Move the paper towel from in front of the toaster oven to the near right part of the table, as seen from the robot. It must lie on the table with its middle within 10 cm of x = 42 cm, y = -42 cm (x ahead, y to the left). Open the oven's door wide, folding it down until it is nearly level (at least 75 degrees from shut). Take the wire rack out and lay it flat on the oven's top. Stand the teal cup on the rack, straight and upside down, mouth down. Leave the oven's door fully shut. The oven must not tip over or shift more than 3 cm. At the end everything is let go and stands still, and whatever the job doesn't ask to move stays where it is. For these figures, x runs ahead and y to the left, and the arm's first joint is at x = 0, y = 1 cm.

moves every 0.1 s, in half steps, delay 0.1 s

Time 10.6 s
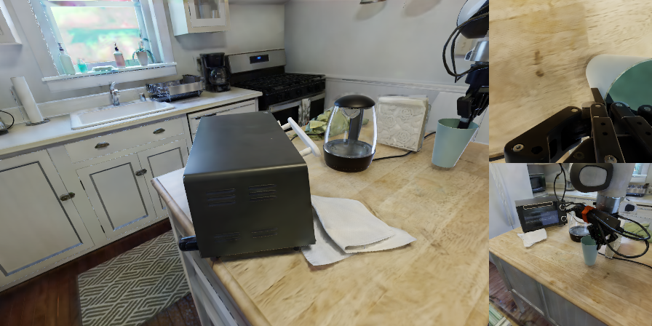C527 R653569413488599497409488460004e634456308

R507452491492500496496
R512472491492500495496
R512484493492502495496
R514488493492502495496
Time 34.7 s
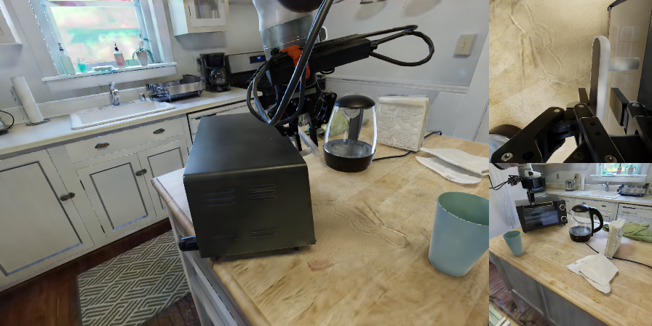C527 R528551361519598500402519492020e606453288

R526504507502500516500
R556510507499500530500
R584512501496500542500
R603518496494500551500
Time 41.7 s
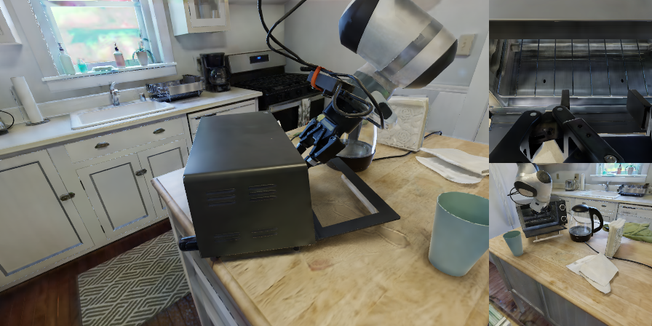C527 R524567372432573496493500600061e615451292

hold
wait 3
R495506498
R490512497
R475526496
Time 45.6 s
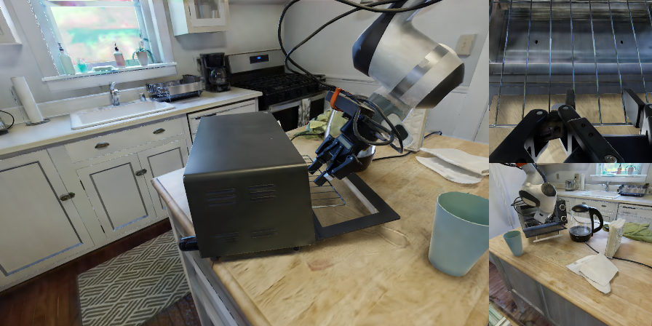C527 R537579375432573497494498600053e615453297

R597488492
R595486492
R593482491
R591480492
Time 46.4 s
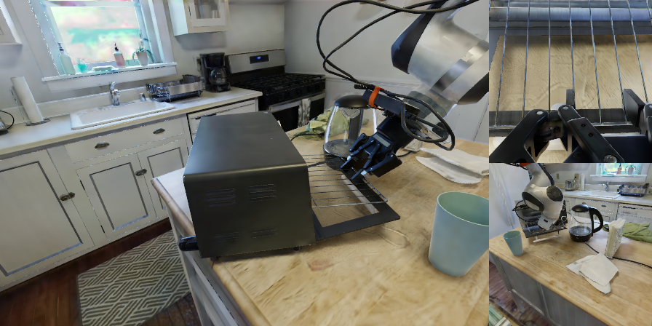C527 R560580377432574498495498600053e623451296

R530476484
R522476483
R516468481496496500490
R516462479494496500490
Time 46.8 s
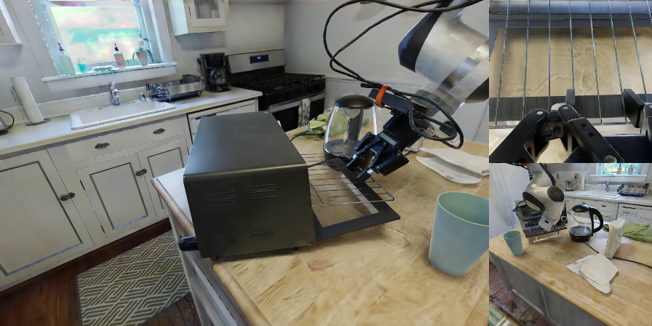C527 R562580378432574498495498600053e624450295

R515418482494496500490
R513378484494498500490
R512336487494498500490
R510308488
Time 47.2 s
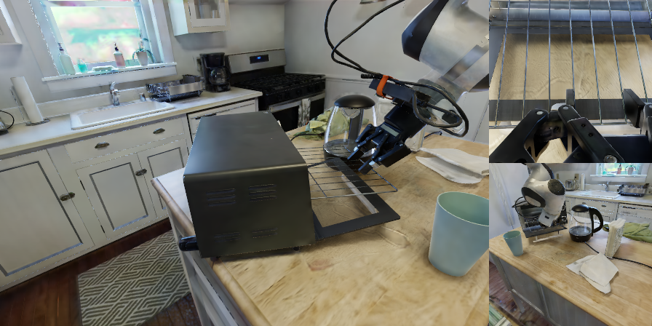C527 R562570379433574497493498600053e627447290

R512312485
R513326484493500498490
R516372481492500496490
R516412481492500496490
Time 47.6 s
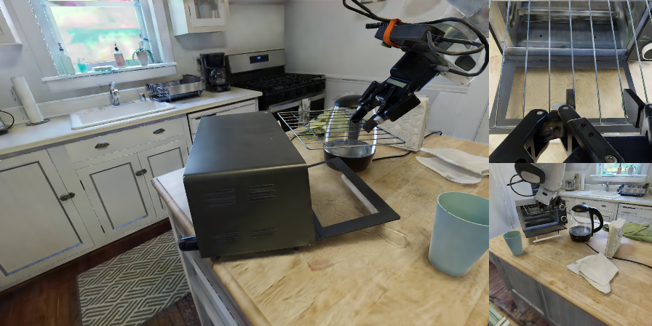C527 R561546380432574498493497600053e632443280

R516454481492500496490
R517480483490500495490
R517492483490500495490
R518494485490500495490
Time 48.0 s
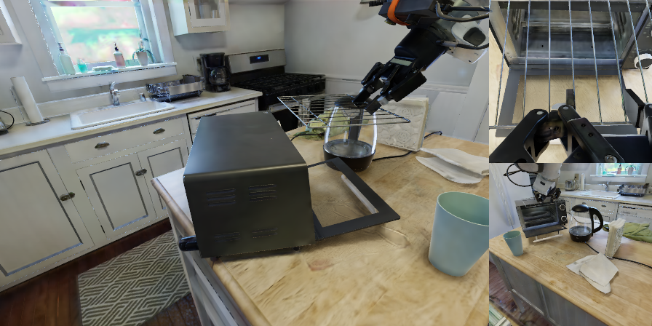C527 R561539379433574498494497600053e634442275

R516492486492498496490
R516492486492498496490
R514492491495500498490
R511490494
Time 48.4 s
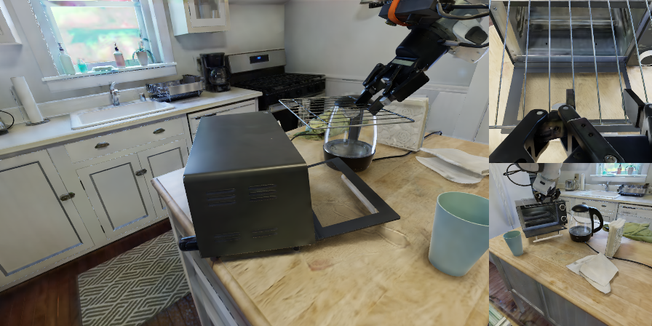C527 R562539378434575496493499600053e634442275

R507492495
R502494495
hold
hold
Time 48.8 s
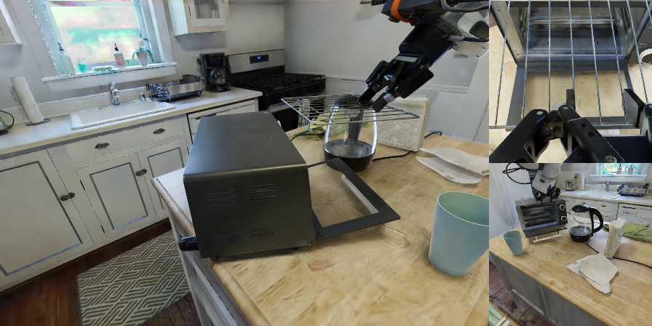C527 R563537378434575496494500600053e635442274

R499504498
R499504498
R499504498
R499504498
R499504498
hold
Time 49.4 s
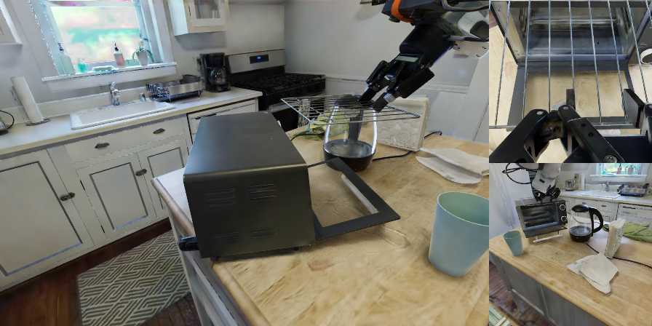C527 R563538378434575495494500600053e635442274

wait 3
R479500501
R460498502501500497490
R414498504502502495490
R375496508503504490490
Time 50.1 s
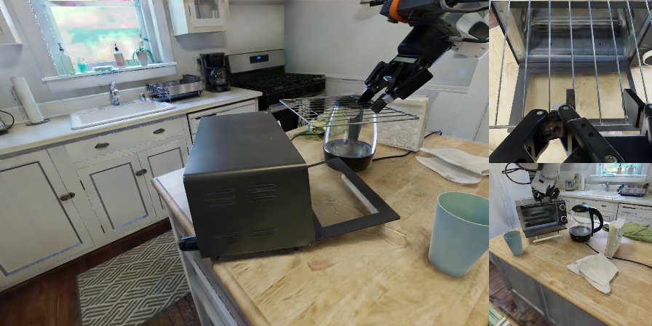C527 R561538377434575495493500600053e634442274

R345496513502504489490
R334500517502504489490
R334506523502504489490
R340512528502504489490
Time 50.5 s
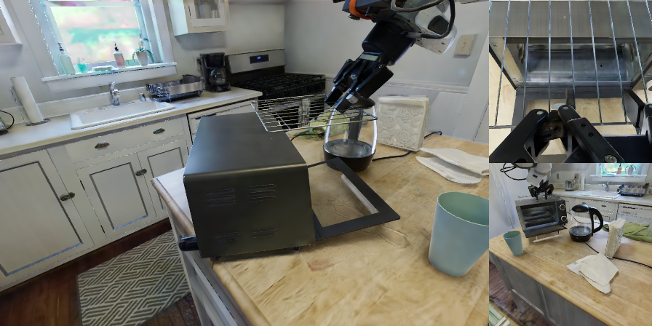C527 R541536375438578497494499600053e630442276

R353518529501504491490
R365524527500504494490
R381528525
R396532524
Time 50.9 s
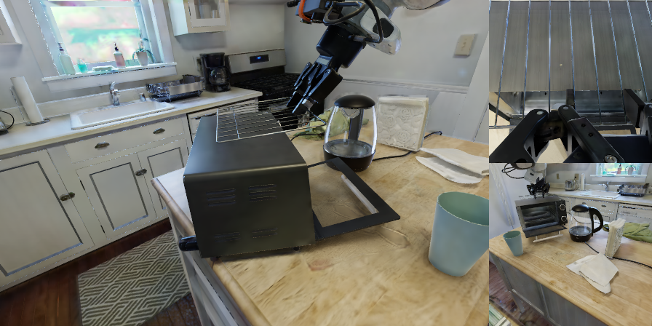C527 R520537374441581498494498600053e622445282

R425536523
R449538523
R470536522
R480532520
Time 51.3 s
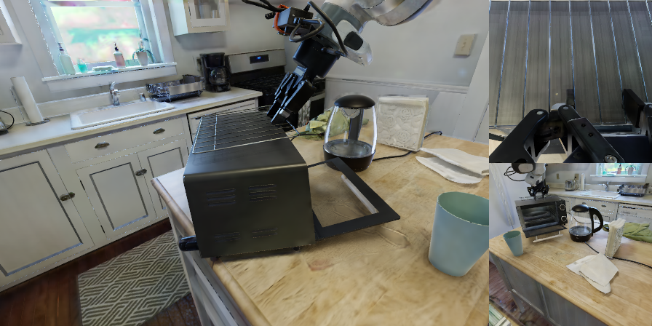C527 R511542375442582498495499600053e616448287

R483524517
R481518513
R481512513
R481508511
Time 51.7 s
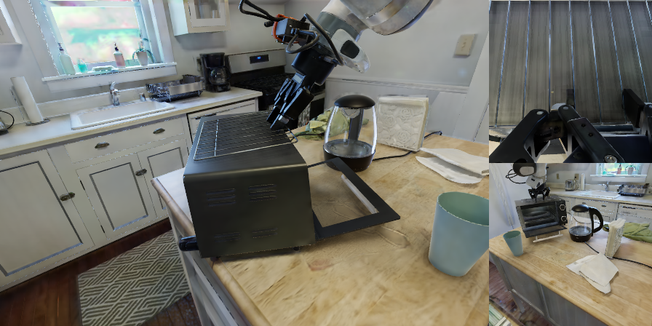C527 R511544376443582498495499600053e615449288

R481508511501500504514
R481508511501500504508
R481508511501500504508
R485508510
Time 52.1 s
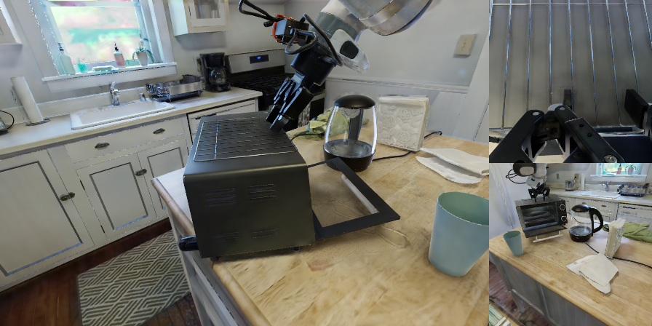C527 R510544376442582499496498600059e615449288

R488508507
R493506505
R497502503
hold
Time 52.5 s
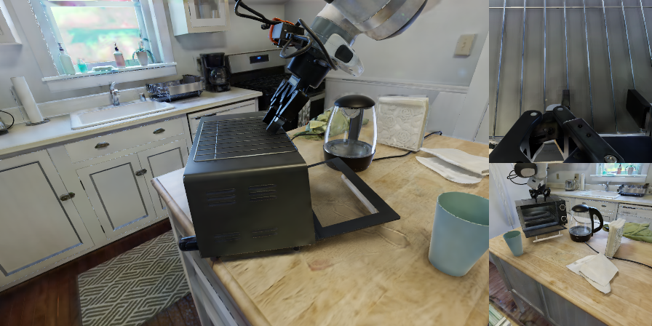C527 R509545377441581499496498600060e614450290

hold
R503498497
R503498497
R503498497
R503498497
R503498497
R503498497
R503498497
R507490497
R512480498
R543462490500494504500
R577446484499488509500
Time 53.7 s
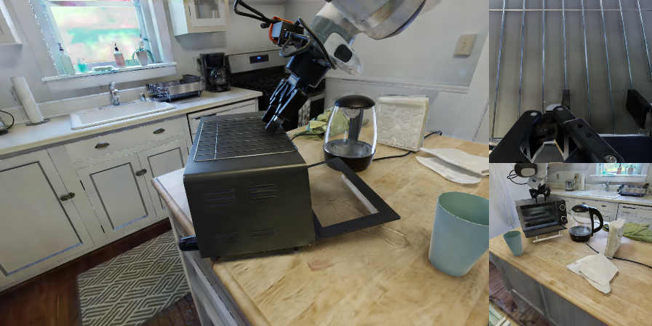C527 R508544378441581499495498600060e614450289

R630454465495476521508
R671464449493468528508
R698488435491462533511
R702504425490460536500
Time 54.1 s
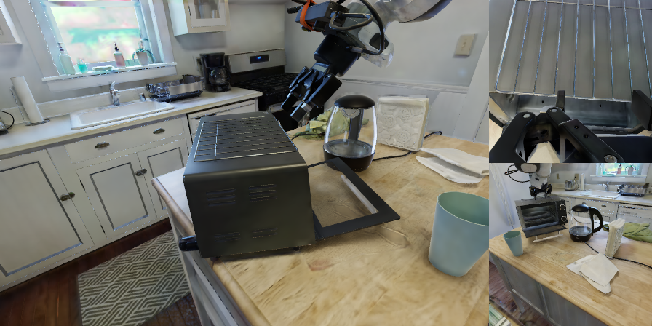C527 R524538376433574491484498599069e622446286

R693526416488458536508
R681540412488458536500
R669556409485458535513
R662568412483460534509
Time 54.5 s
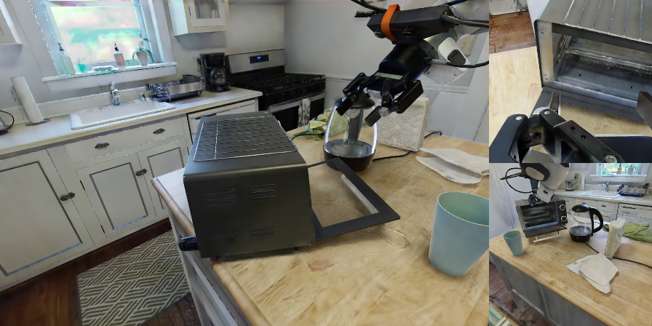C527 R557542364424557469461498592080e632445285

R653586413480458533507
R650602415477456530500
R639620414474454527500
R633632416471452526500
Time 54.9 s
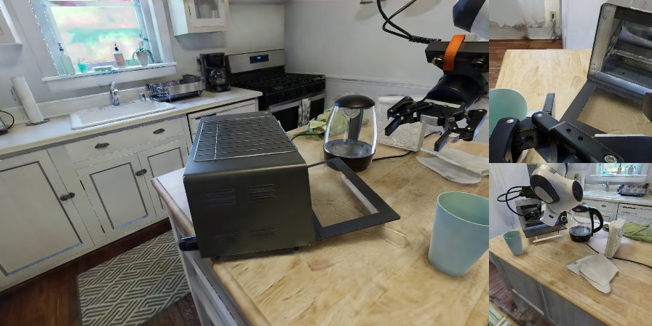C527 R578554351423540451445496583087e634449296

R611632425470454522500
R595630435471456519500
R570602453476464515500
R551576466480470510500
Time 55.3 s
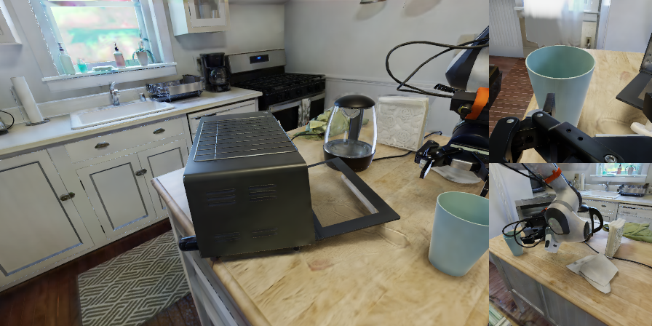C527 R592573340429525434431498573087e634461313

R536540482487478505500
R527514492492484501500
R523498498495488498500
R523492498495490498500
